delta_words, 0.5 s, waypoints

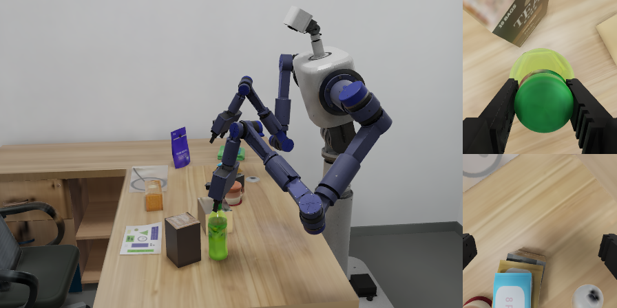R -66 689 2105, -43 86 26, 51 0 86, 81. L -47 716 1451, -22 97 8, 31 -1 95, 29. Camera 913, 0 34 94, 100 0 0

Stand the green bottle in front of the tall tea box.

R right 0 open 1 L down 1 tipaway 0 open 33
